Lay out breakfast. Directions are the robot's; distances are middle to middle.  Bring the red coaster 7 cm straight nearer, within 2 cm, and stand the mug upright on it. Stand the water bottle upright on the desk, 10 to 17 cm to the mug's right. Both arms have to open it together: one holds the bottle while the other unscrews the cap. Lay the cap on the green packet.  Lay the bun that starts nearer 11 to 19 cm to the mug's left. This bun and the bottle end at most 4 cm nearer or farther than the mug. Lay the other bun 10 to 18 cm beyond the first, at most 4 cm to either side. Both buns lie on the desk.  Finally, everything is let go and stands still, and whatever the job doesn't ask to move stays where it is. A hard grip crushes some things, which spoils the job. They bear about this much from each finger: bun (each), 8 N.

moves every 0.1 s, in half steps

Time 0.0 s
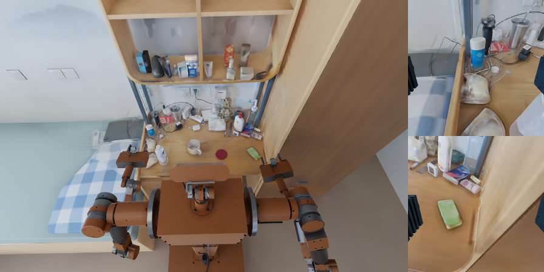C557 R591786396500539592595472512088e612779257 L392780415499537593600499502088e389791275

R479512512490502500500 L512508483502510499500
R453530521480504504500 L522510466504522499500
R422536541472506507500 L532524442504534502500
R407544551464508507500 L542532429505542503500
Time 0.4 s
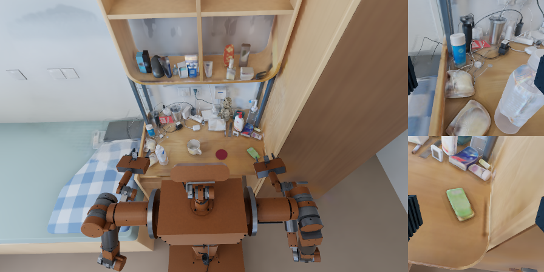C557 R582794401504556583596475512088e599788273 L399783406517533593598497483088e374784265

R395542558461508509500 L540552438504548502500
R391544559461508509500 L535564455506550501500e326404488
R388542559461508509500 L526576484505546503500
R390544558460508508500 L521586506505544503500
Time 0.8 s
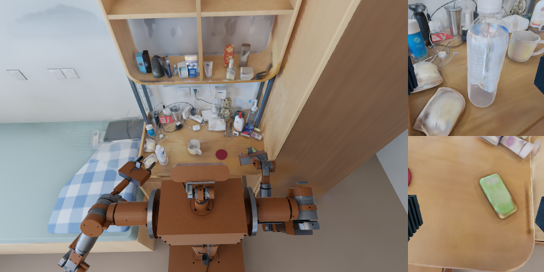C557 R562805413506579561598484511088e572792306 L407798399548529583587498450088e343767264

R390544558460508508500 L511566514505536503500
R388546556460508508500 L503548513503526503500
R390546555460508508500 L503518510503512500500
R391544554460508508500 L496502508
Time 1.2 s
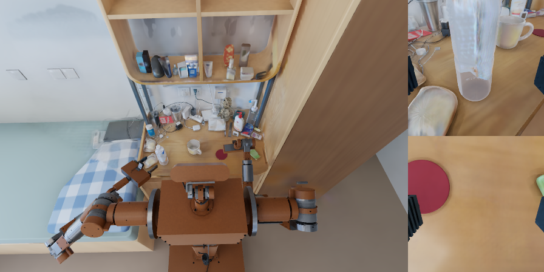C557 R540816425504594534599492508088e554782332 L408807400560528575578500437088e329759279

R399552550458508506500 L498496504
R405562548457508507500 L497496503
R430562535464508507500 L498496501
R453558521471506503500 L500496503
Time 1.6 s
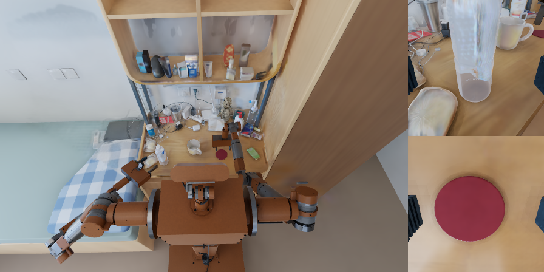C557 R525827434501600509600499503088e547767354 L408807400560528575578500437088e329759279

R474544509483502501500
R489530499493500501500
R495516497
R496506495
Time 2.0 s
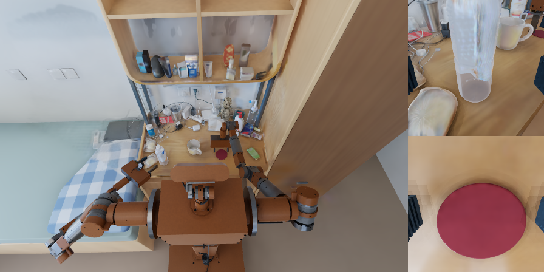C557 R522835435500600500600500502088e547761361 L408806400560528575578500437088e329759279

R496502495
R496502495
R496502495
R496502495
hold
R500504500
R501508502
R503508503
